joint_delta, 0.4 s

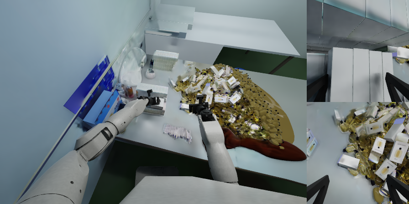R joints 6 -9 1 96 1 -39 -1, 594 -283 266, 78 -9 -62, 2 -99 17, 89. L joints 34 20 -58 -54 79 28 -5, 687 38 154, 46 -48 -75, -15 -87 47, 90. Torso joints -30. Base. Camera 161 61 999, 53 -1 -85, 0 -100 1

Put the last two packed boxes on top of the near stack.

L501498499504504505510501 B500500500
